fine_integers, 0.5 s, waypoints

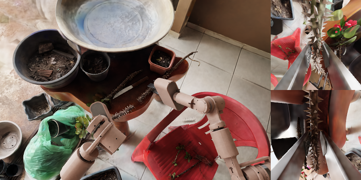R 774 -51 22, 57 44 -70, -54 -44 -71, 21. L 614 167 56, 28 -5 -96, 90 35 25, 23. Camera 384 103 934, 39 -7 -92, -8 -100 4
77354,-5108,2208,-21546,10391,-4531,2062,61409,16662,5573,16460,23556,1775,2278

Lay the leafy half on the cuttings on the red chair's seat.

77479,-4790,3607,-21421,10273,-4491,3574,58737,15657,6156,17421,22791,1624,0
